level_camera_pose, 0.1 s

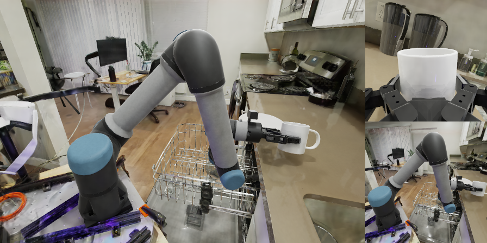R 385 321 527, 97 1 -26, -25 -29 -92, 80. Camera 405, 0 44 90, 100 0 0
R596580382597501474475471408080

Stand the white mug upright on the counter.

R598587381597500474474500403039
